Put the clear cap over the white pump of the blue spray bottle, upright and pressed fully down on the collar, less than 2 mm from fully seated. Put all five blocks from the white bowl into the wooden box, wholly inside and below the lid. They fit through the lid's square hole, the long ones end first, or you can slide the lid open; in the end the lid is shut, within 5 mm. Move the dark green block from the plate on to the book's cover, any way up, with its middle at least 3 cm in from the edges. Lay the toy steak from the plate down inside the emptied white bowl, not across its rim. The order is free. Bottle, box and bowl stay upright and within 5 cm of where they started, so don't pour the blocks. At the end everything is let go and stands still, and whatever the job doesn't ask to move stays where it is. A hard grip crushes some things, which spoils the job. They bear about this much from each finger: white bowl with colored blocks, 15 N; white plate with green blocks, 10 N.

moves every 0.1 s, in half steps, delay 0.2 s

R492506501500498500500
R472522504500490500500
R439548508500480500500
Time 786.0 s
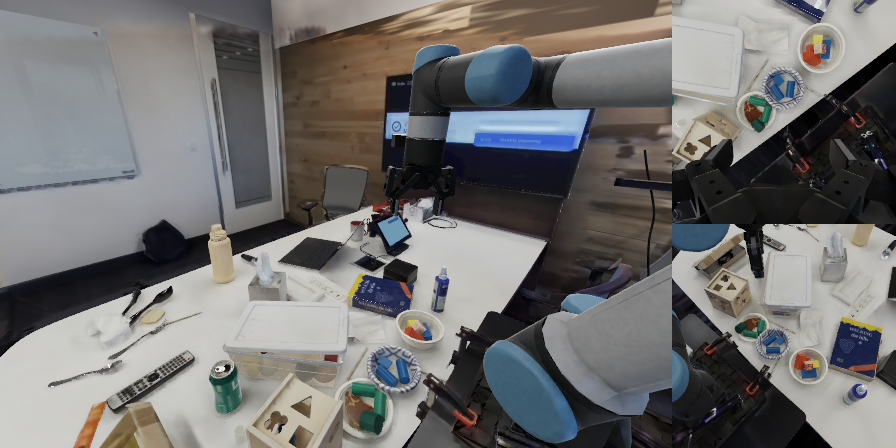C520 R543547391499600502599500510085

R400582503498466500500
R358620492498454500500
R324656467498442498500
R298690435498432498500
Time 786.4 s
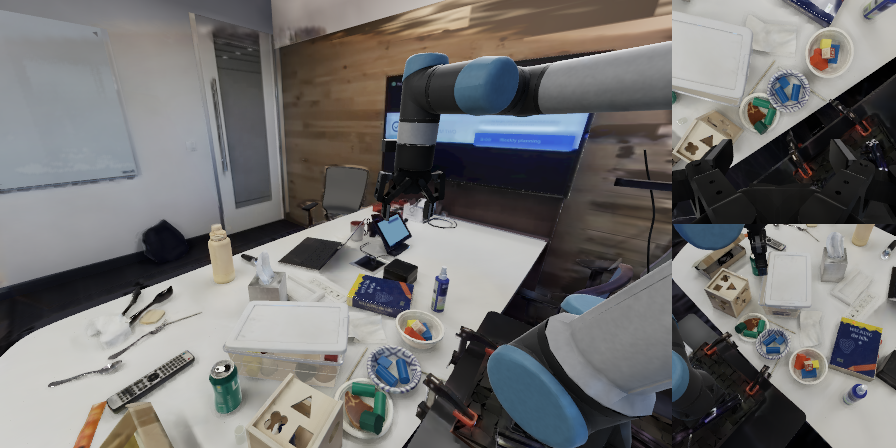C520 R537551392499600503598501517085

R338658436498444498500
R335678402498440498500
R339698366498434498500
R376662383498448498500
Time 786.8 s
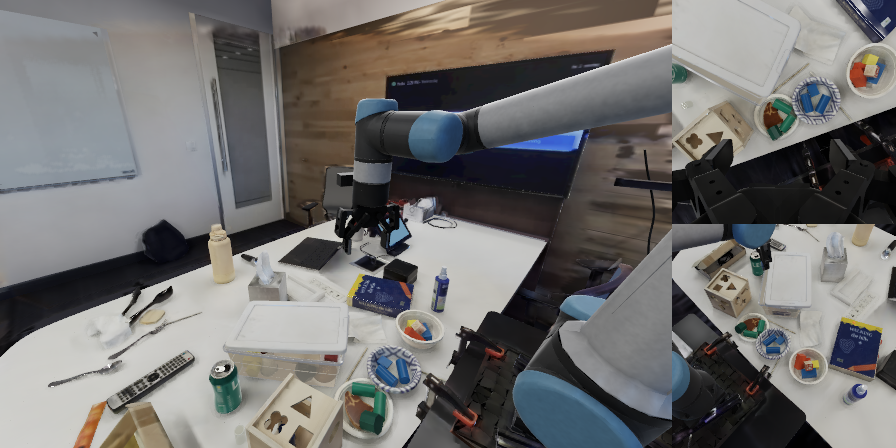C520 R515570388499600502591500541085

R379682349498442498500
R391696320498438498500
R421658350498450498500
R432668327498448498500
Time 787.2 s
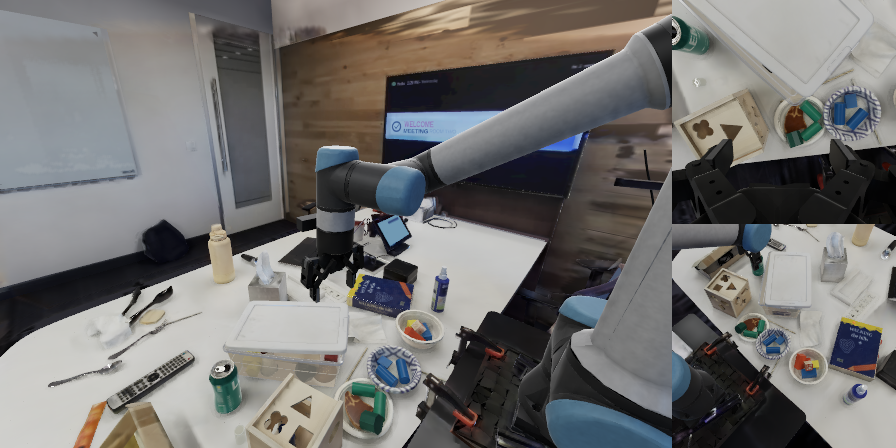C520 R497590374499600501579500561085

R453668318498448496500
R467666313498448496500
R482650326498454496500
R496618361498464498500
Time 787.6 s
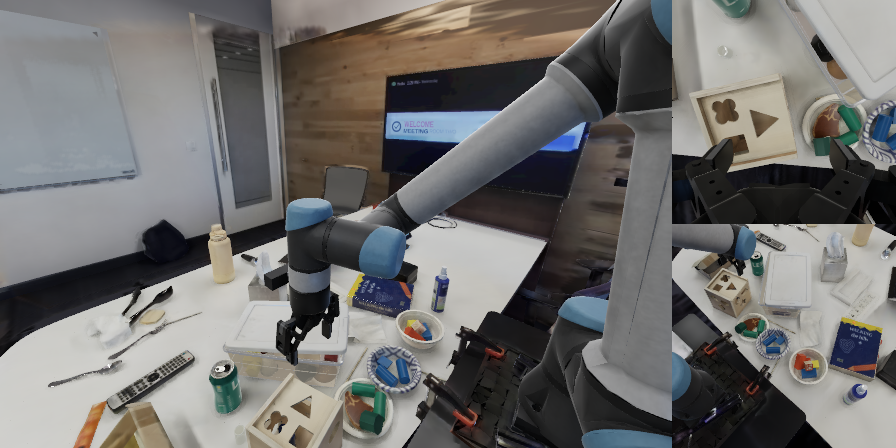C520 R487610354499600501563500577085

R503580406498476498500
R506550442498486498500
R508528469500492498500
R507516482
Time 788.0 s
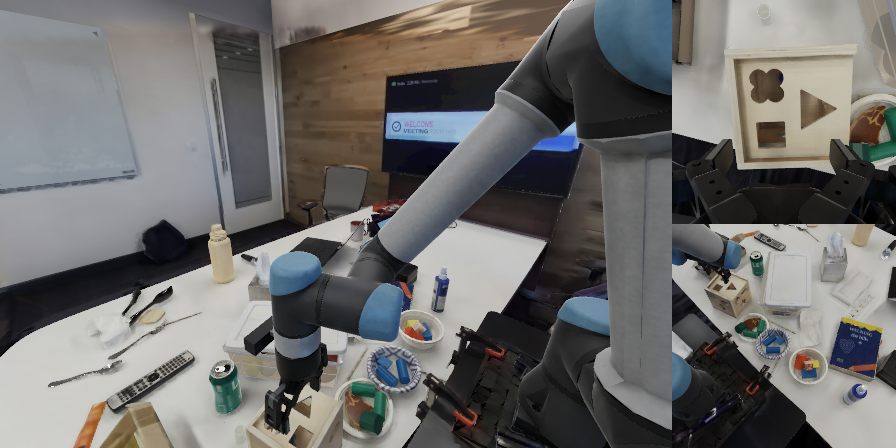C520 R485624338499600500551500586085

R507510490
R507508492
R506506496
R506504498
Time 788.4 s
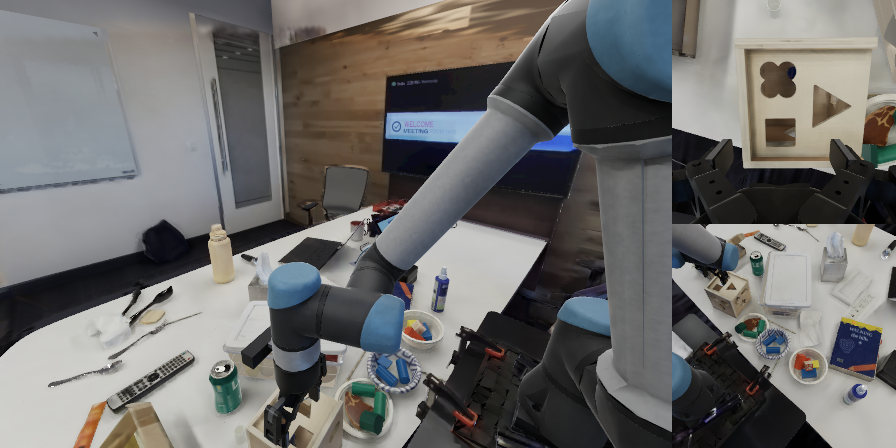C520 R485627334499600500548500588085

R504502500
hold
hold
hold
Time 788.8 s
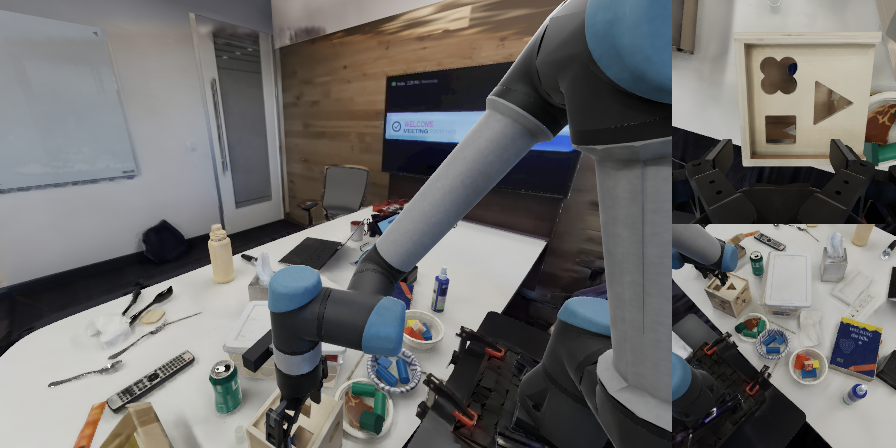C520 R486628334500600500548500588085

hold
R498502500500500500460
R498508500500500500460
R498512500500500500460
R496516500
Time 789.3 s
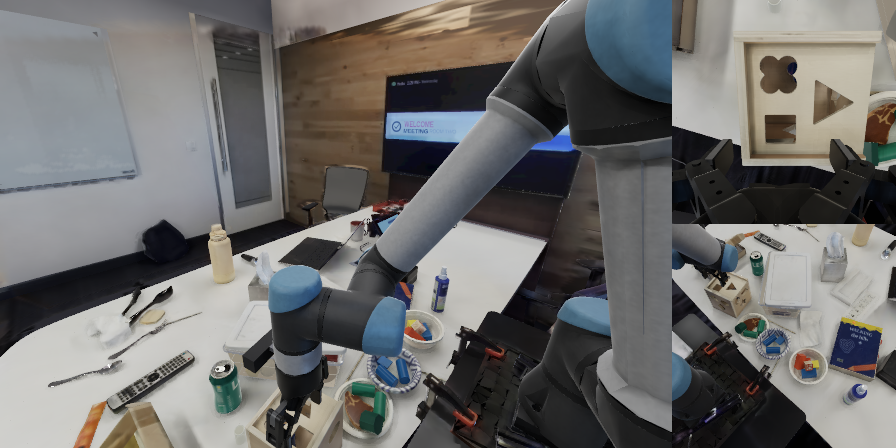C520 R486628334500600500548500588085

R496518500500500500460
R496518500500500500460
R496518498500500500460
R496518498500500500460
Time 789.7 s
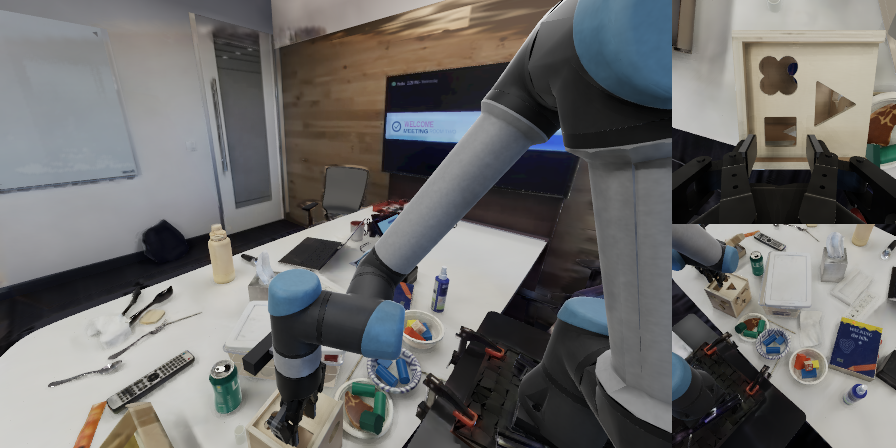C520 R486629334500600500548500588045

R496520498500500502467
R496520498500500502482
R496520498500500502494
R498520498500500500495
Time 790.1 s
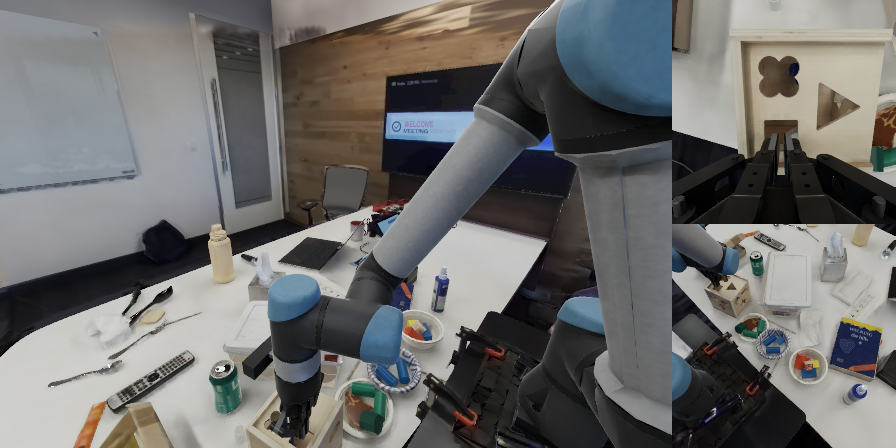C520 R486632334500600500548500588005

R500518500
R502518500
R502514504
R504512506
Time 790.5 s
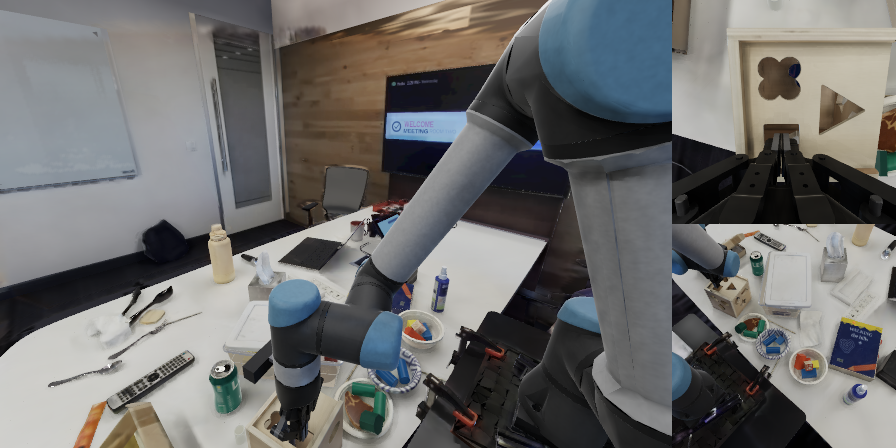C520 R485634334500600500548500588001

R509508517
R514506525
R520504534
R523502540
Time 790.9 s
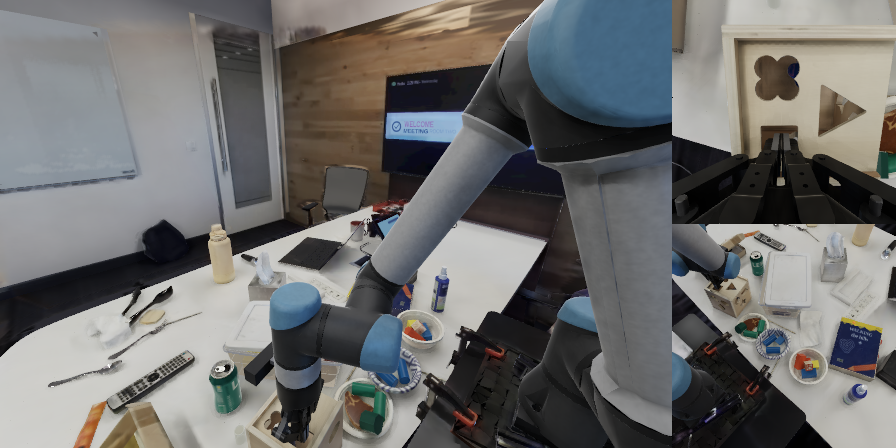C520 R486635334500600500548500588001

R521500540
R521498540
R521496542
R521496542
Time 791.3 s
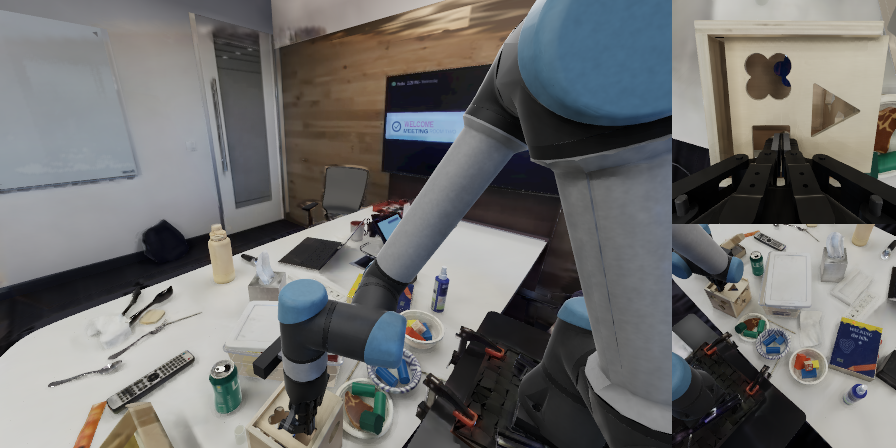C520 R488636338500600500548500588001

R523496544
R521496542
R521496542
R521496542
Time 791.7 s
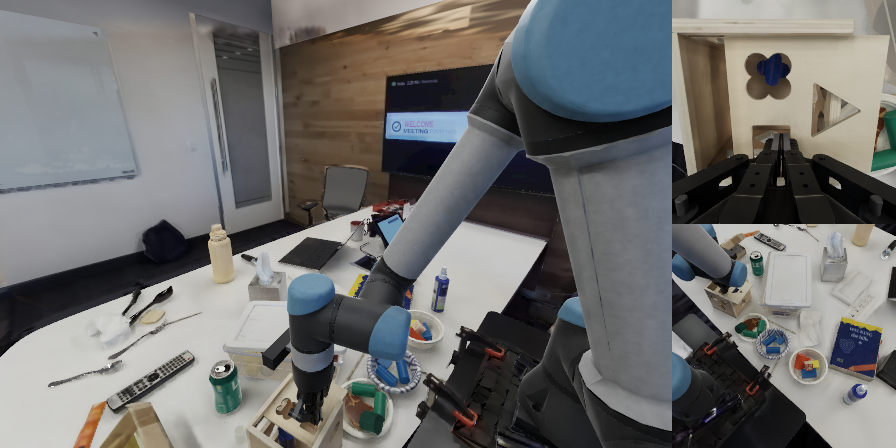C520 R491636343501600500548500588001

R523496544
R523496544
R523496544
R523496544
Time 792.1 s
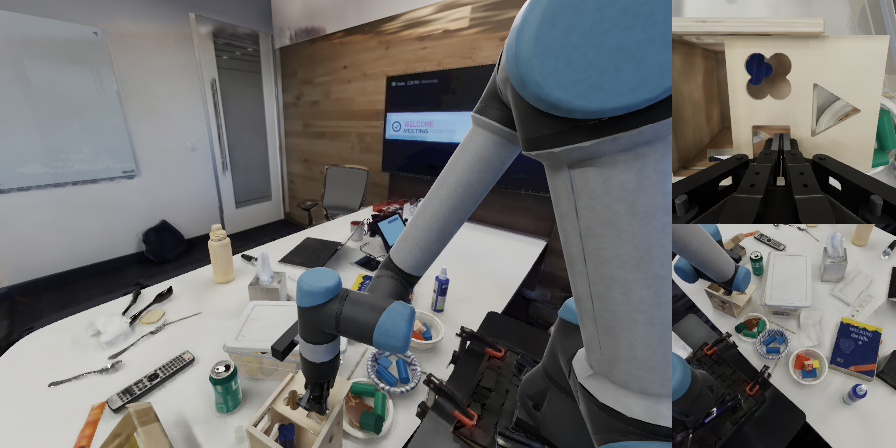C520 R494636347501600500548500588001

R521494544
R521494542
R519494539
R517496537
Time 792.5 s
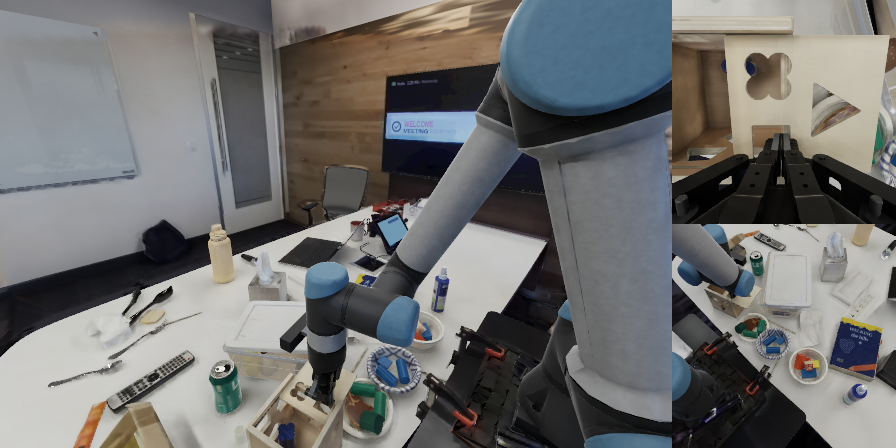C520 R497636353501600500548500588001

R516496533
R512496529
R509496521
R505496514
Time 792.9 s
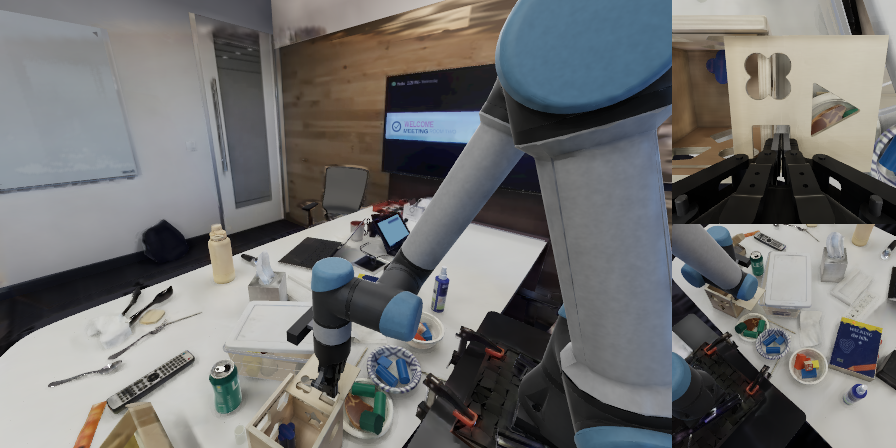C520 R499636357501600500548500588001

R501496508
R500496506
R500496504
R498496504
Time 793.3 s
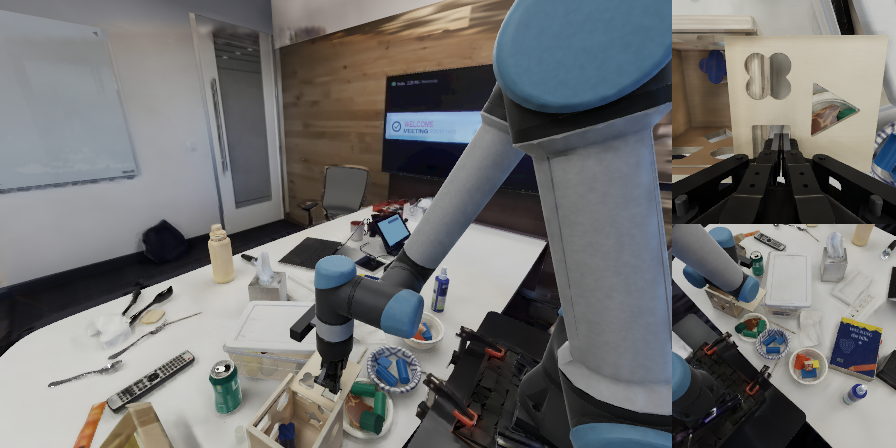C520 R500636359501600500548500588001

R498486502
R498474502
R500476500
R500468500
R498464500
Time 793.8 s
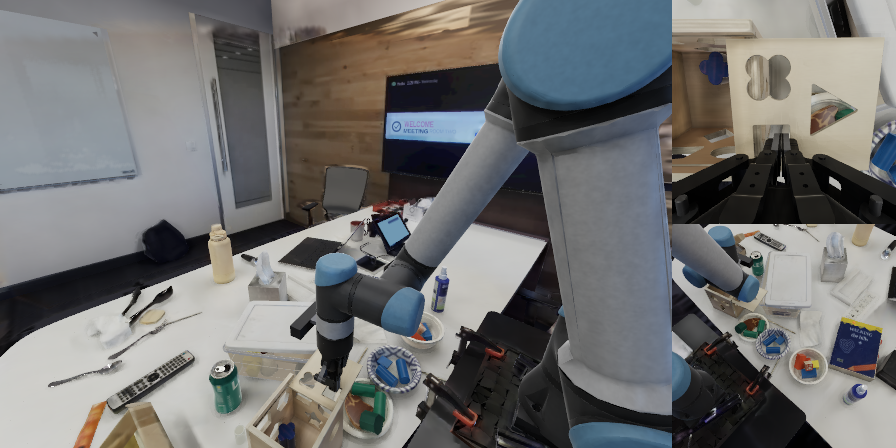C520 R500635359500600500548500588001

R498470500
R498472500500498500540
R498476500500498500540
R498482500500500500540
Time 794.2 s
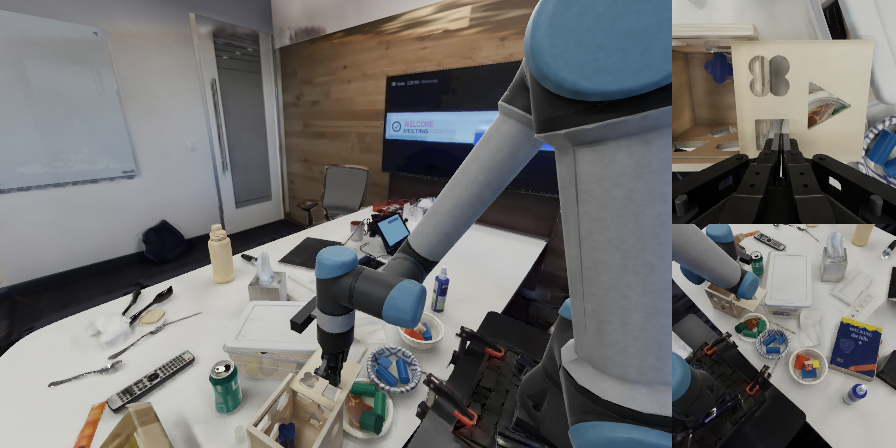C520 R501631359500600500548500588001

R498488500500500500540
R498492500500500500531
R496496500500500500516
R496498500500500500505
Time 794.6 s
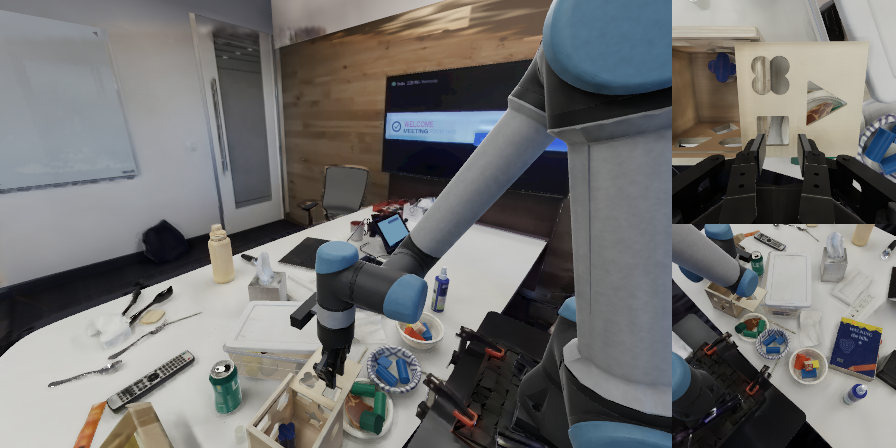C520 R501629359500600500547500588035

R496498502500500500505
hold
hold
hold
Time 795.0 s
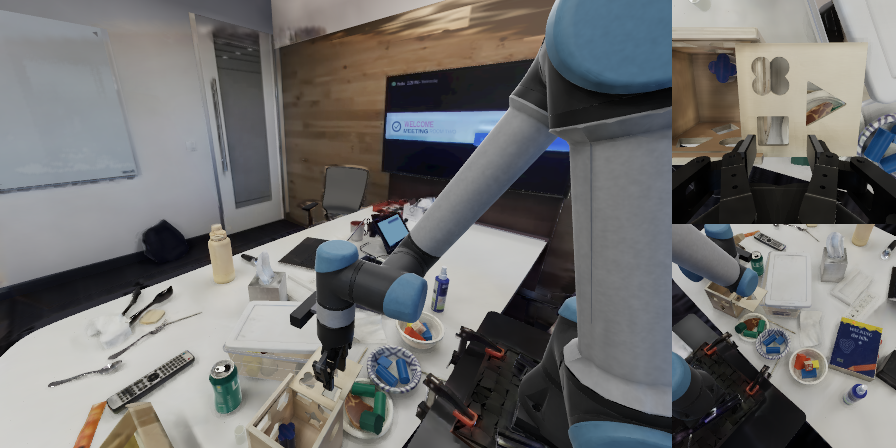C520 R501628359500600500548500588046

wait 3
R486502499
R448502502
R392504502498502500500
R330508498
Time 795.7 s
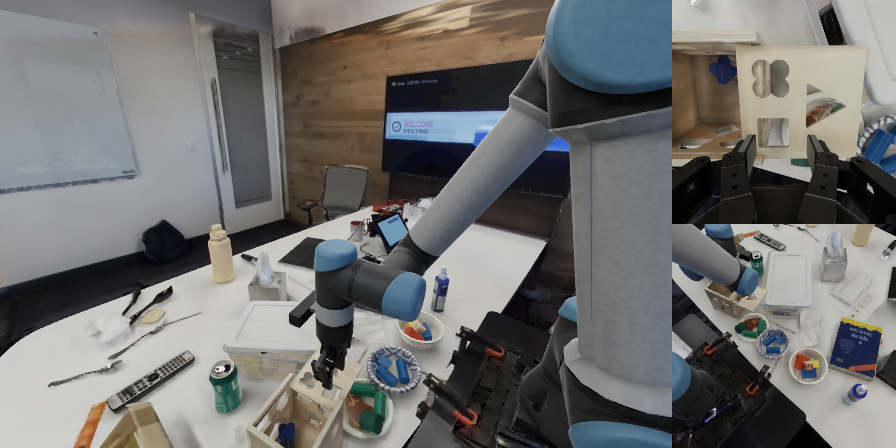C520 R500628359500600501548500588046

R280514486498504500500
R250522470
R302520470
R309524456500504500500
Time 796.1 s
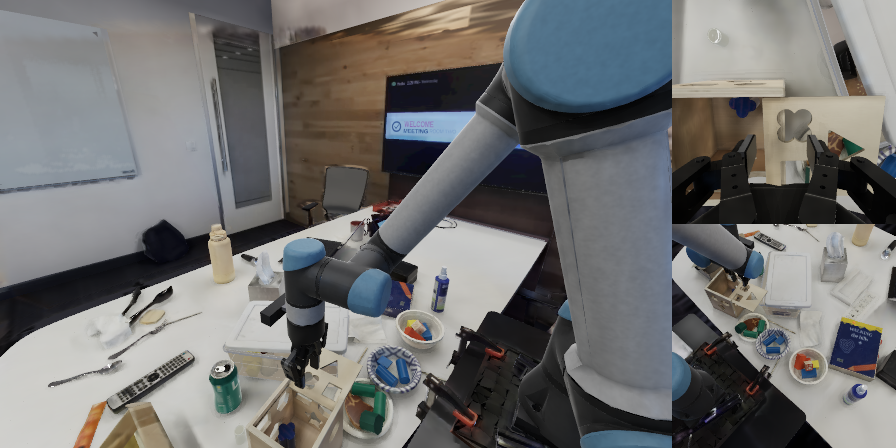C520 R482628360500600500548500588046

R331526450
R363524452
R402518463
R442514476
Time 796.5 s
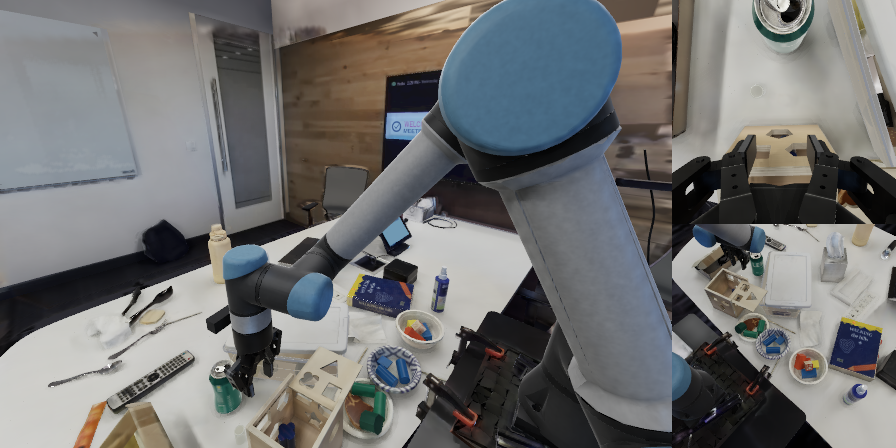C520 R458631355500600500550500587046

R471510486
R486508493
R494506496
R498504498
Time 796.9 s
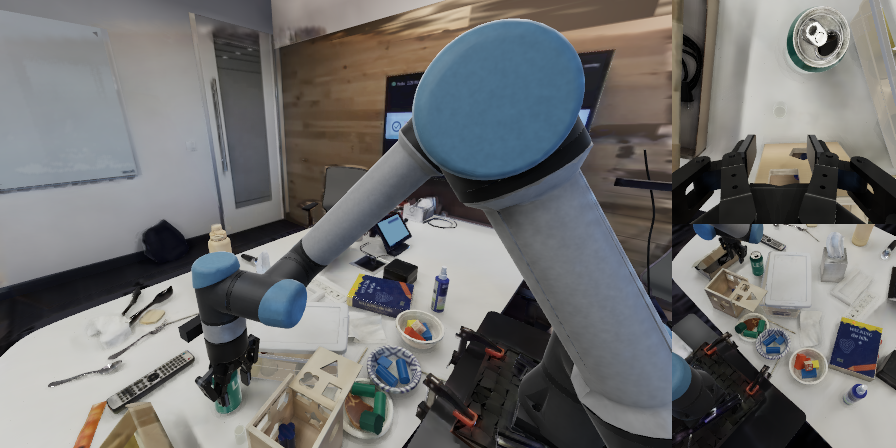C520 R448632352499600500550500587046

R500504498
hold
hold
hold
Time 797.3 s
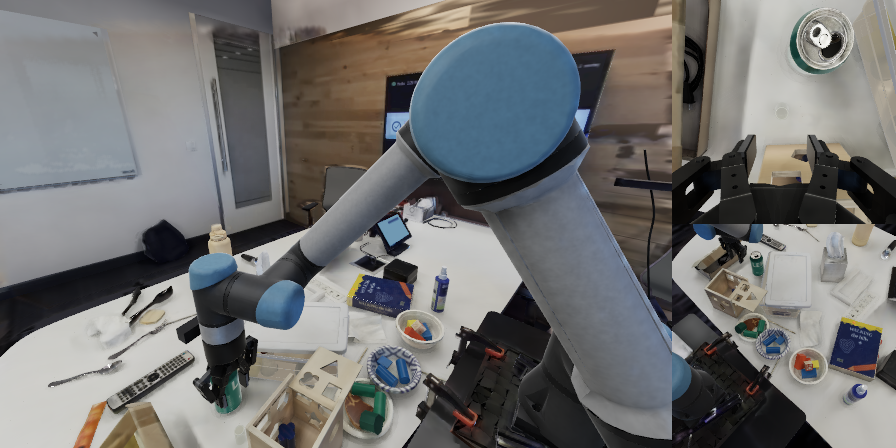C520 R448632352500600500550500587046

hold
R498542502
R494620502
R496660500
R496642500
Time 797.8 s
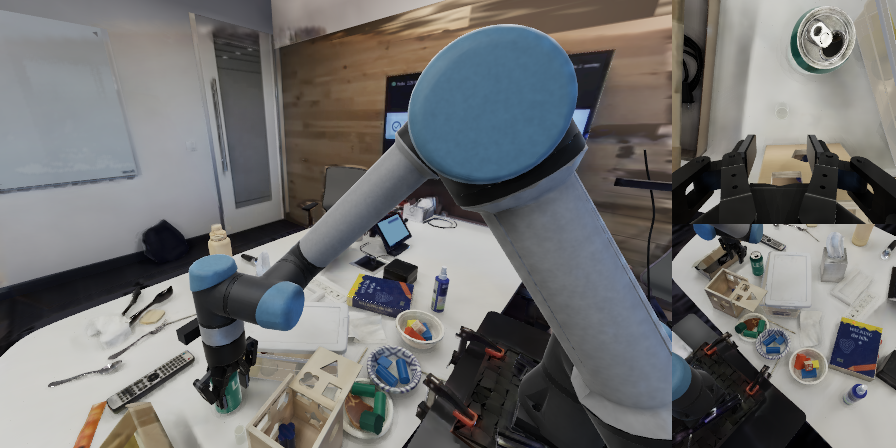C520 R448634351500600500550500587046

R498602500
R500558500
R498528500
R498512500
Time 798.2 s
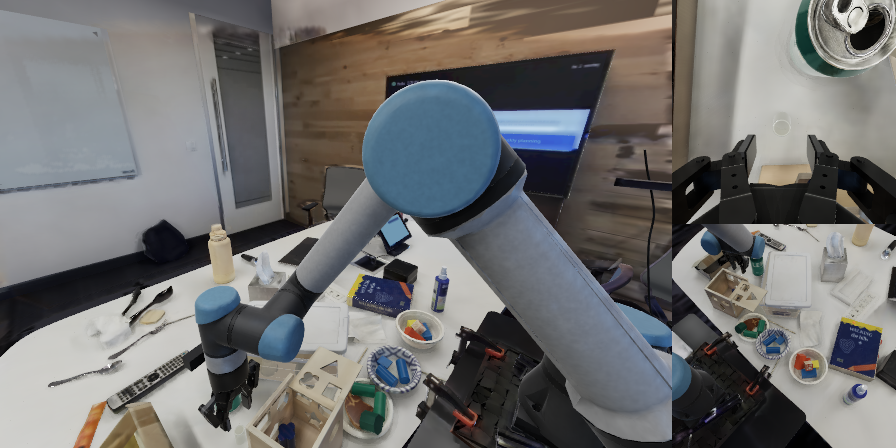C520 R447651351500600500550500587046

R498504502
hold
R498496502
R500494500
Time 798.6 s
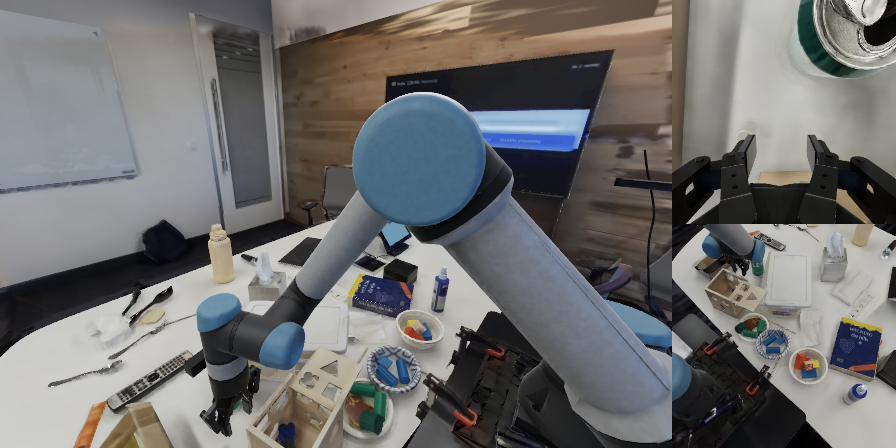C520 R447654351500600500550500587046

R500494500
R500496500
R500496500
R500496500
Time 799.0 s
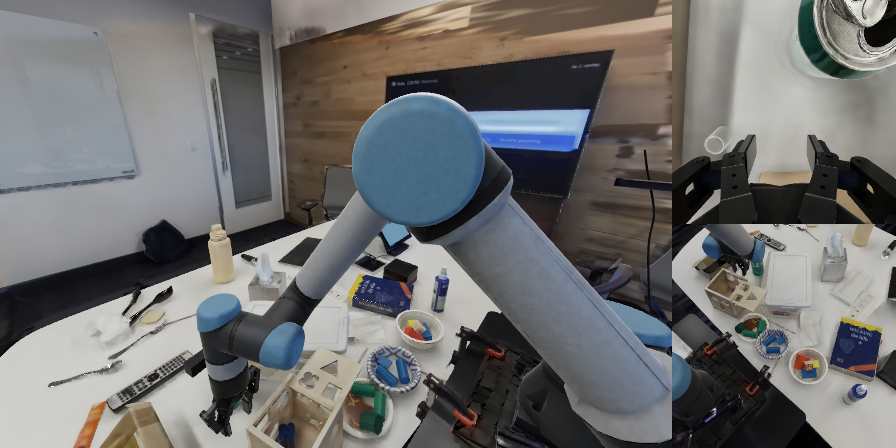C520 R447654351500600500550500587046

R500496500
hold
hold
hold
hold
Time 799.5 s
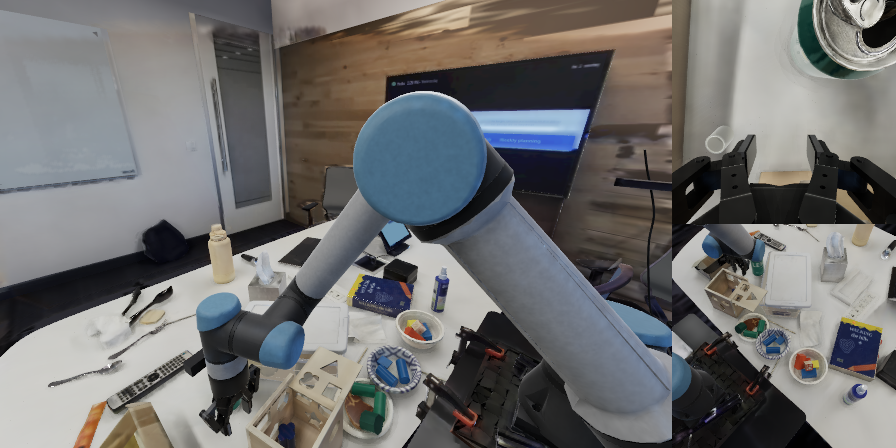C520 R447653351500600500550500587046

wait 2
R500502498500498500500
R498502494500490500500
R495500488500476500500
R491500479500460500500
R488500471500442500500
R485502463500428500500
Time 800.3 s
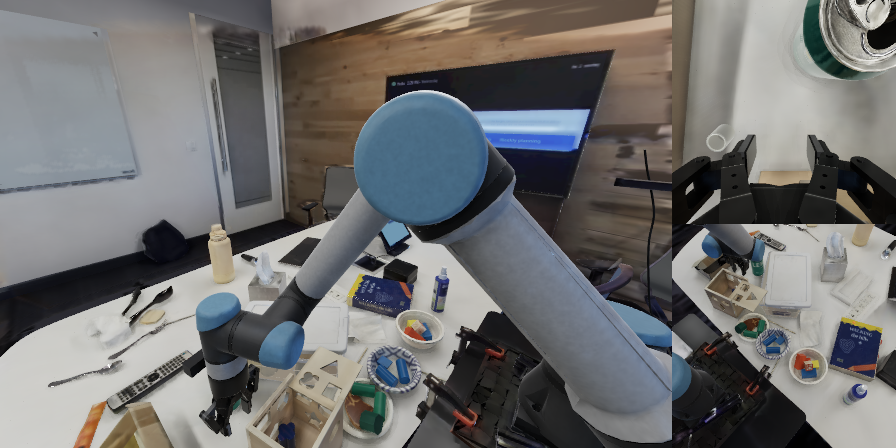C520 R447653351500600500547500588046

R481502457500416500500
R480504450500406498500
R480504446500402498500
R480506444500398498500
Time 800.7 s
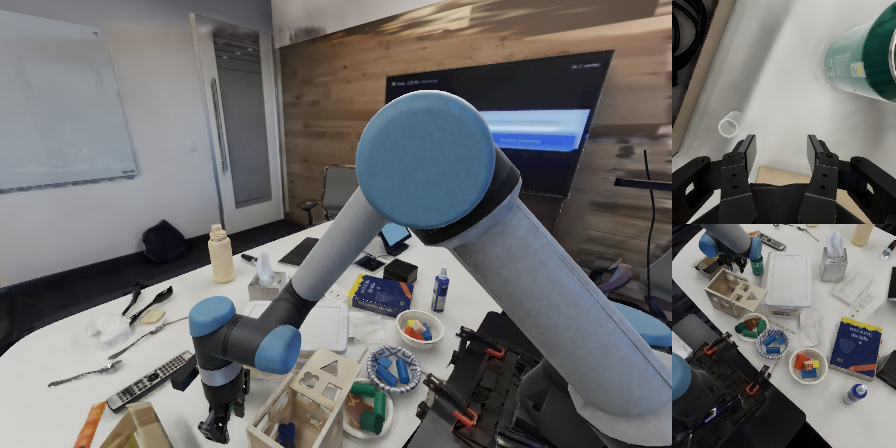C520 R445652347499600500521500598046

R480506444500400500500
R482506447500402500500
R484506451500410500500
R485506457500420500500
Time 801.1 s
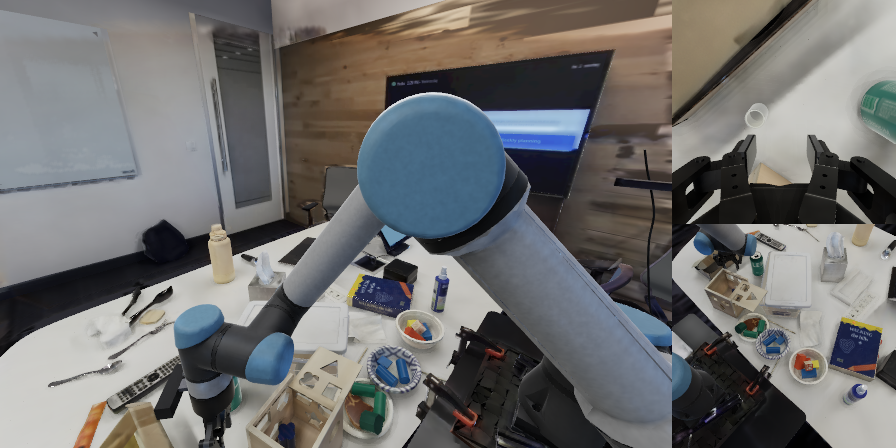C520 R443652341500600500479500598046

R489506463500434498500
R492506471500452498500
R495506482500468498500
R497506488500482498500
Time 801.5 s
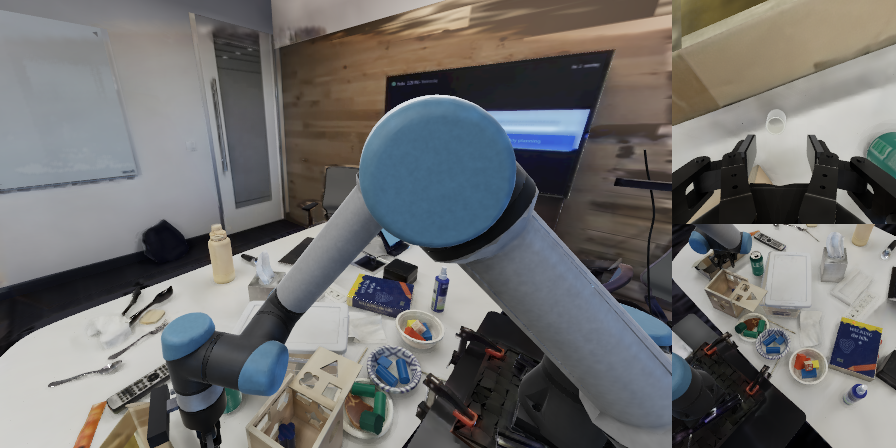C520 R441652335499600500448500585046

R498506494500490500500
R498506496
R498506498
R500506498
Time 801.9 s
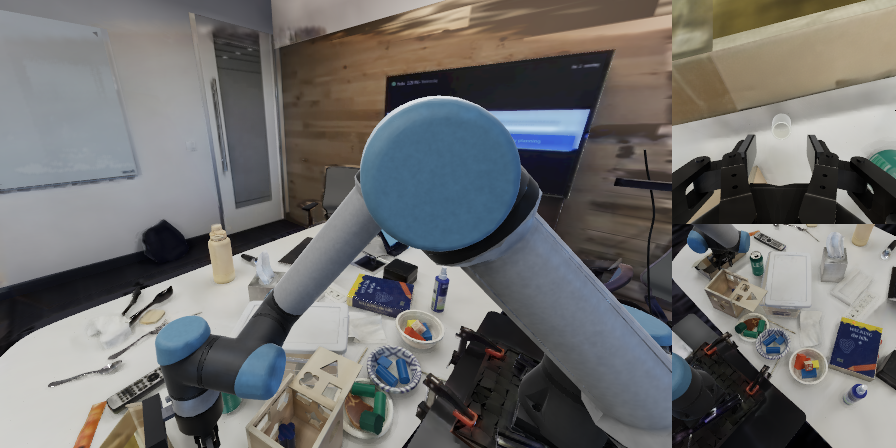C520 R441652334500600500439500579046

R500506500
hold
hold
hold
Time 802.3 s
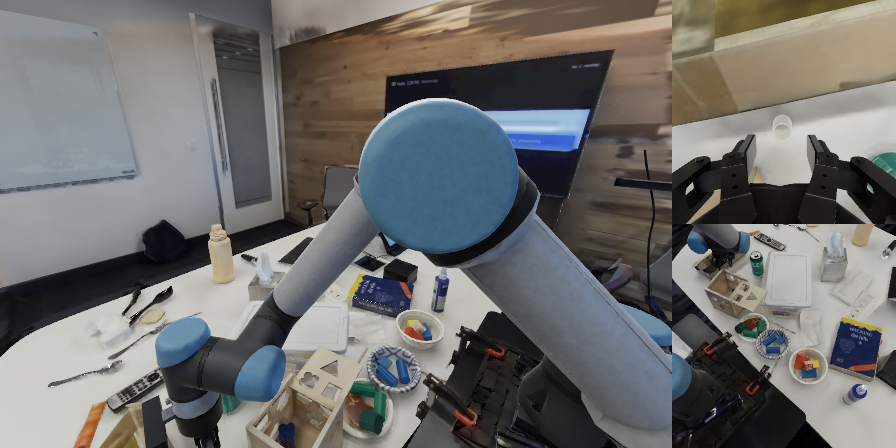C520 R441653333500600500438500579046

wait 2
R498510500
R498522500
R498522500
R500530500
R500534500
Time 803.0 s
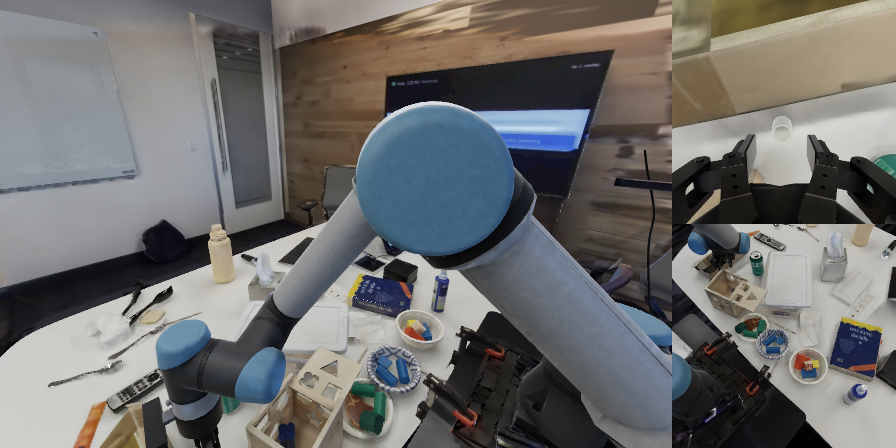C520 R441654333500600500438500579046

R500540500
R500544500
R500548500
R500542500
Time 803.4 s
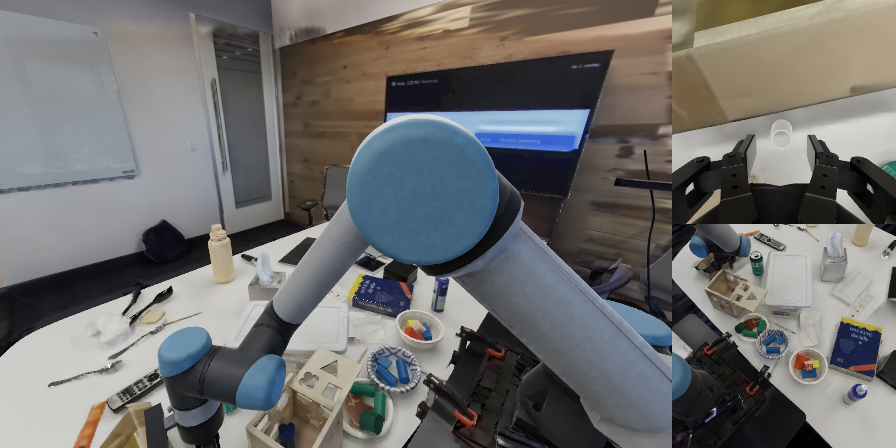C520 R441658333500600500439500579046

R500534500
R500526500
R500518500
R500510500
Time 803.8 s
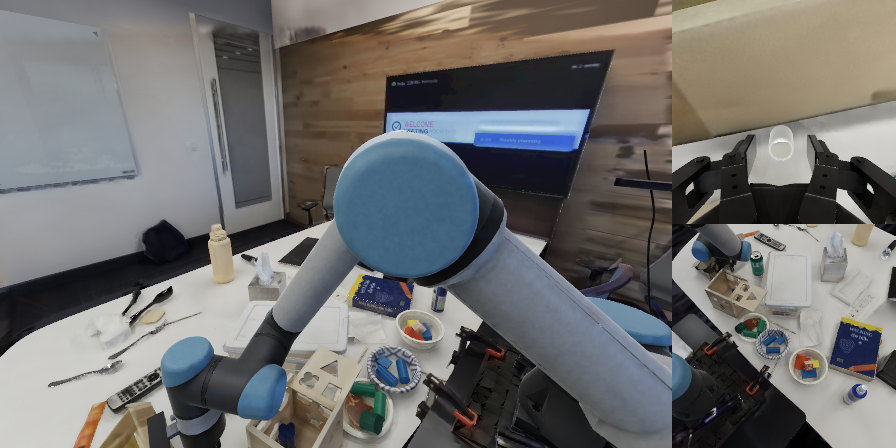C520 R441663333500600500439500579046

R500506500
hold
R502502500500500500460
R502502500500502500460
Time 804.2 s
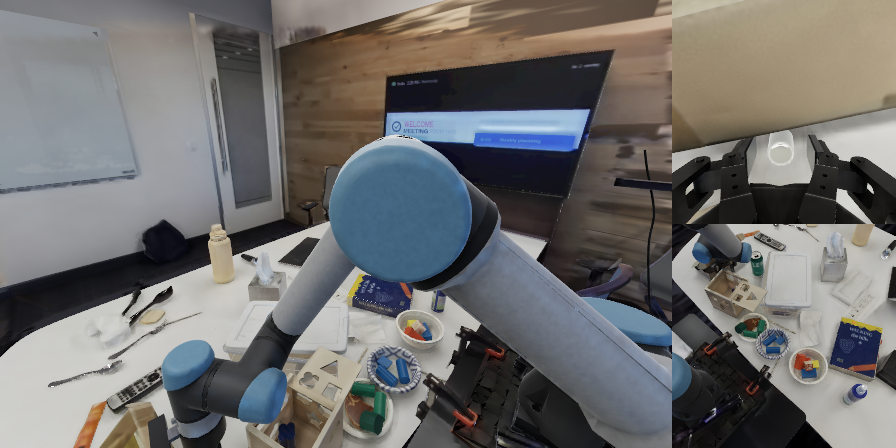C520 R441665333500600500439500579046

R502500500500502500460
hold
R502500500500500498468
R502500500500500498478
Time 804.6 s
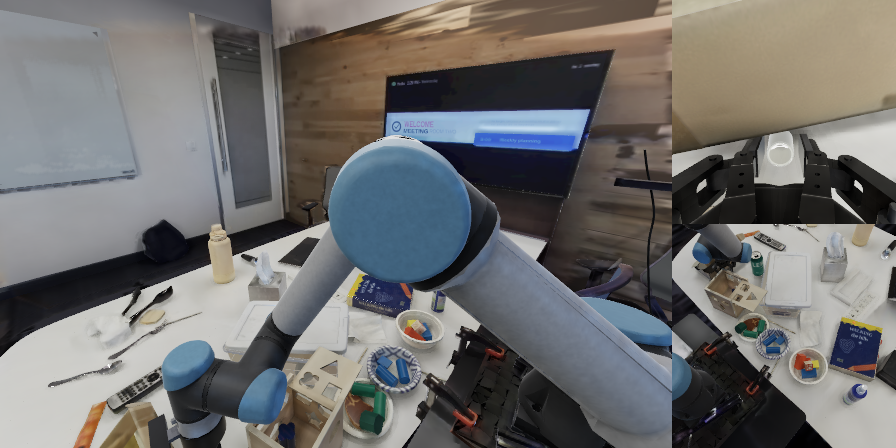C520 R440665333499600500439499579027

R502488500500500498478
R502476500500500498478
R502464500
R500454500
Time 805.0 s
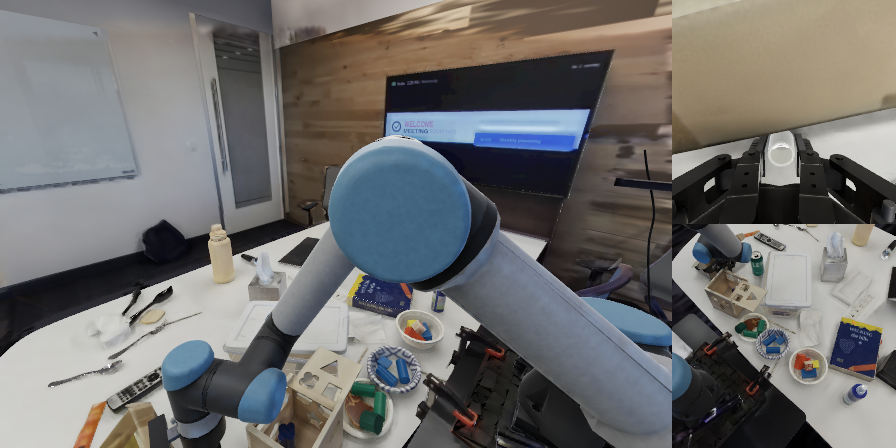C520 R441665333500600500439500579022

R500448500
R498446500
R498444500
R498452500
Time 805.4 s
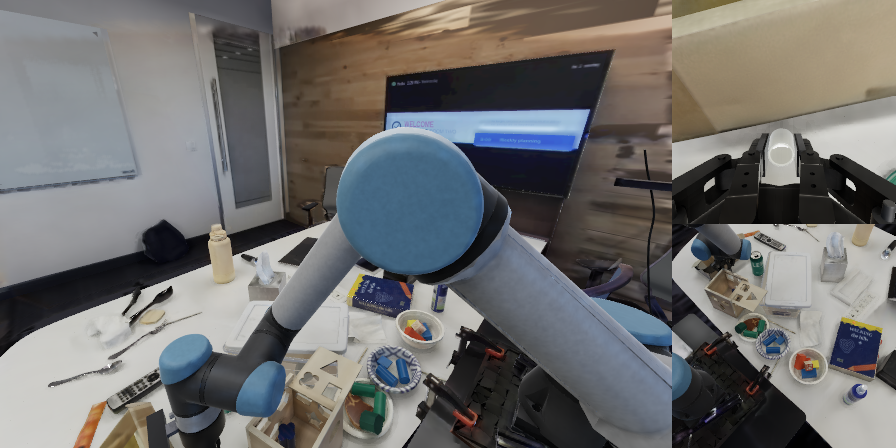C520 R441661333501600500439500579022

R498452500
R498452500
R498448500
R498446500
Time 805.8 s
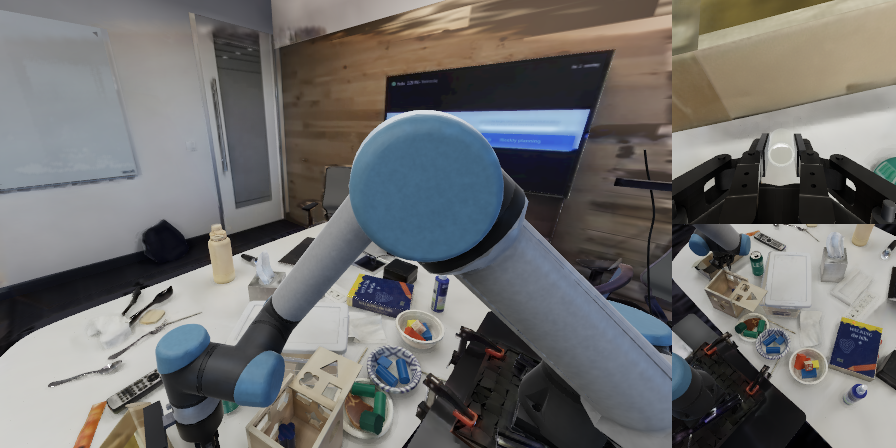C520 R441656333501600500439500579022

R500444500
R500442500
R500450500
R500448500
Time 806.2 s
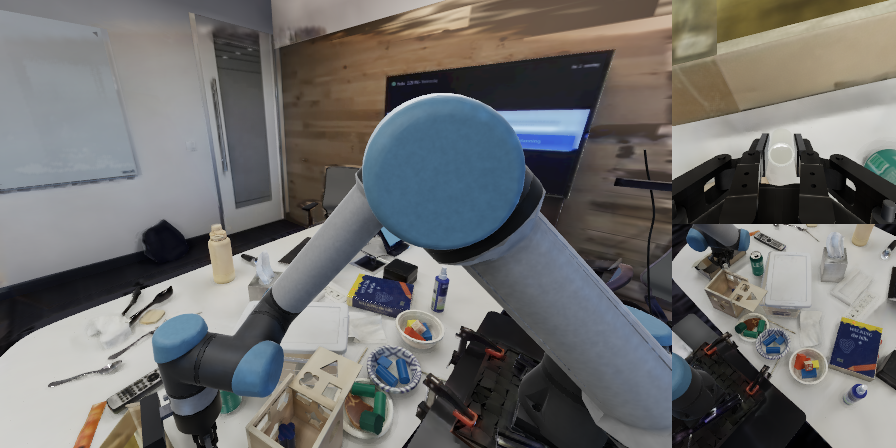C520 R441650333501600500439500579022

R498448500
R498446500
R498444500
R498442500
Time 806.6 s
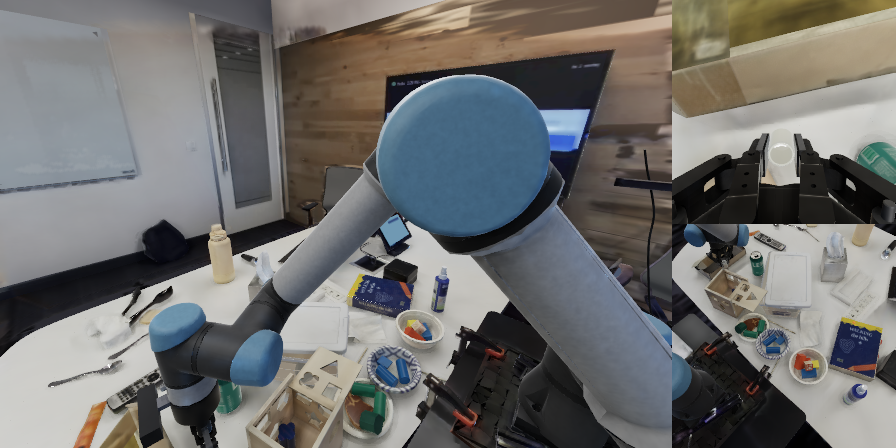C520 R441645333501600500439500579022

R498442500
R498448500
R496460500
R496470502
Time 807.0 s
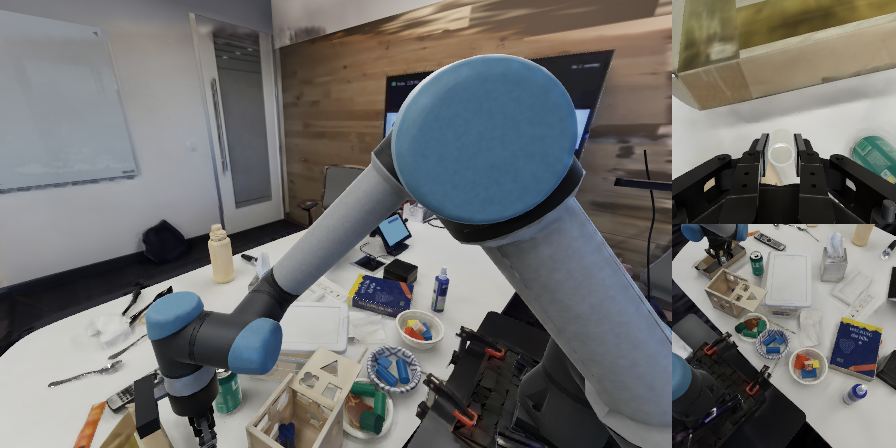C520 R441640333501600500439501579022

R496478502
R496484502
R496486502
R496488502
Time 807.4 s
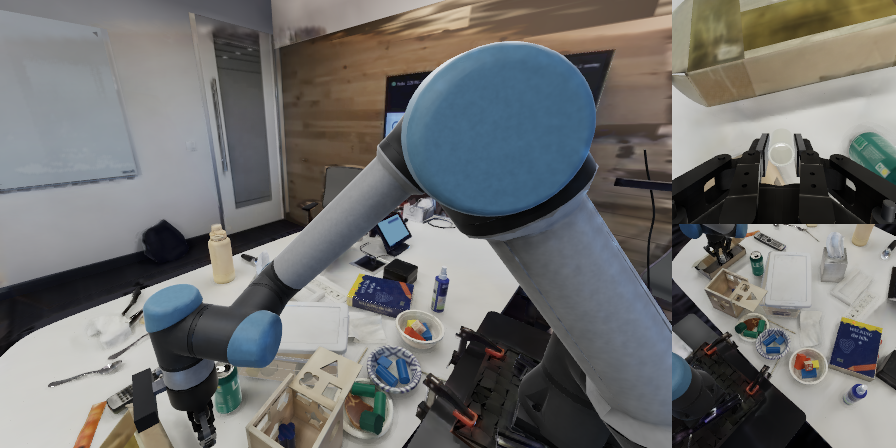C520 R441637333501600500439501579022

R496490502
R496492500
R496496500
hold
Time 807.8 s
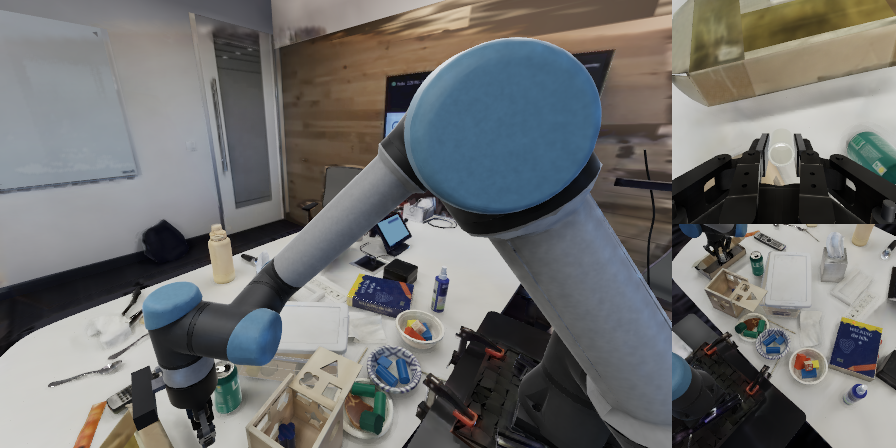C520 R441636333501600500439500579022

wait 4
R503502510
R507498541498506500490
R512492587498516500490
R524486646500528500490
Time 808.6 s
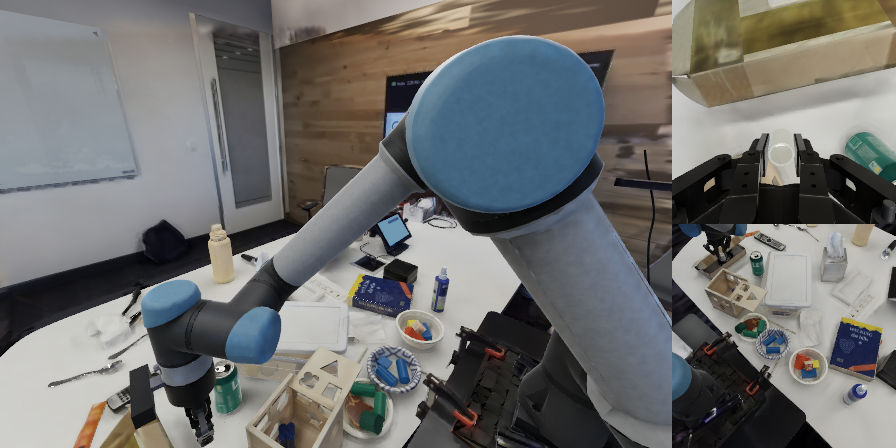C520 R440635334500600500439500579022

R541478706500540500490
R565472761500552500490
R559478717500544500490
R584474749500550500490
